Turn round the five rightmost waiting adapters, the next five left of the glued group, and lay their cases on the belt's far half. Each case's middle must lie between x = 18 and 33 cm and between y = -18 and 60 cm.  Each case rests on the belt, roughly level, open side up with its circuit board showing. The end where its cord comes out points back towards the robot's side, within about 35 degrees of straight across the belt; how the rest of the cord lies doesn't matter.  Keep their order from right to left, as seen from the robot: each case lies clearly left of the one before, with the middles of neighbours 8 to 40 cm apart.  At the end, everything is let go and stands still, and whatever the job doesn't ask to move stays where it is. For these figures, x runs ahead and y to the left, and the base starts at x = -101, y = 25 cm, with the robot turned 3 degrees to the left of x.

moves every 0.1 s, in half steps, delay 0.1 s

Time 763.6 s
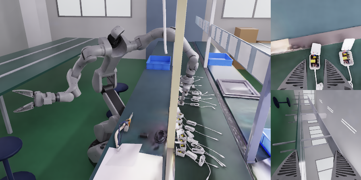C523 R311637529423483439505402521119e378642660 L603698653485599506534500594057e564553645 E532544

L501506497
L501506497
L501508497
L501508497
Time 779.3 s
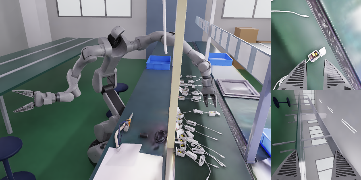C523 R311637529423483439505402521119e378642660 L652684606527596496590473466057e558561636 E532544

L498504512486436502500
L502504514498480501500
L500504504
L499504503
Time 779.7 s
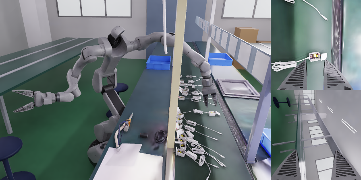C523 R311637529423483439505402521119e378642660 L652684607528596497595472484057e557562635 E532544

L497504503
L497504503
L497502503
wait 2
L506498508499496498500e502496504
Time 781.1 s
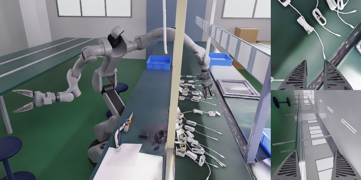C523 R311637529423483439505402521119e378642660 L655683655524597506575478563057e568550653 E532544

L369528641493420529500e528464584
L347528605493430534500e523472579
L343522570493440534500e518476573
L357514538494454531500e512482562
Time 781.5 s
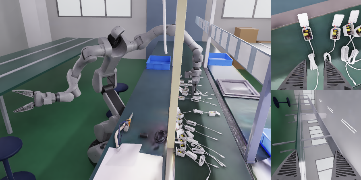C523 R311637529423483439505402521119e378642660 L623689678495600507533495594057e573545668 E532544

L387506516494468527500e510488548
L431502506496480517500e505494531
L473498503498492505500e501496513
L496498502
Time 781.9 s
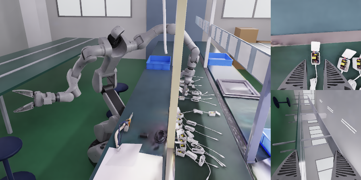C523 R311637529423483439505402521119e378642660 L610690680484599504522500598057e574543674 E532544

L504498500
L506498499
L506498499
L507498501
L505498502
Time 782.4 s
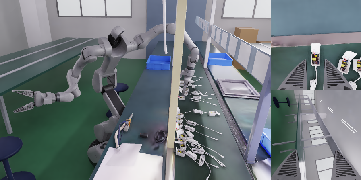C523 R311637529423483439505402521119e378642660 L610690680485599503522500598057e574543674 E532544

hold
hold
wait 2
L500510500
L503518501
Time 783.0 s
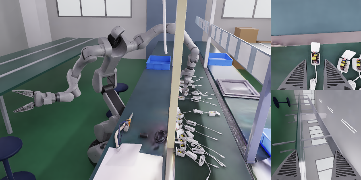C523 R311637529423483439505402521119e378642660 L611690680485599503522500598057e575543674 E532544

L501522502
L501520502501500502500
L500516500
L496516502
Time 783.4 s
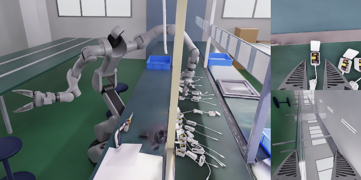C523 R311637529423483439505402521119e378642660 L612693680485599503522500598057e576546674 E532544

L493516503
L494514502
L496514500
L495514498
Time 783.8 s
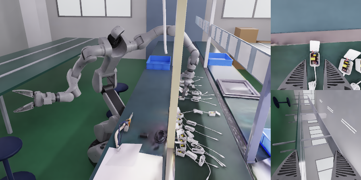C523 R311637529423483439505402521119e378642660 L612696680485599503522500598057e576547673 E532544

L494512501
L496510500e501510487
L496510500e500510485
L494510502
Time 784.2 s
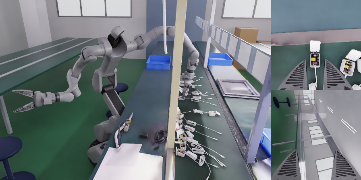C523 R311637529423483439505402521119e378642660 L611697680485599504522500597057e576548673 E532544

L494510501
L495508498
L495508498
L497508497
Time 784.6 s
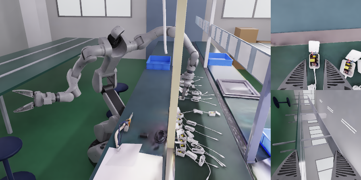C523 R311637529423483439505402521119e378642660 L611698681485599504522499597057e577549672 E532544

L494508496
L496508495
L496508495
L496508495
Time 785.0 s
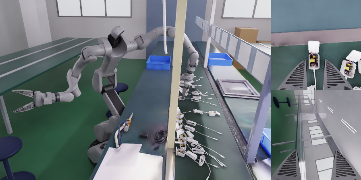C523 R311637529423483439505402521119e378642660 L611699681485599504522499597057e577550672 E532544

L496508495
L496508495
L496508495e499508487
L496506495e499508487
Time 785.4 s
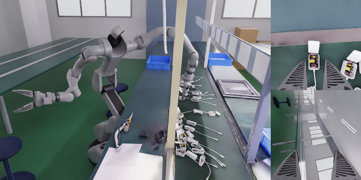C523 R311637529423483439505402521119e378642660 L611701680485599503522500597057e577551671 E532544

L497502499
hold
hold
L497502499
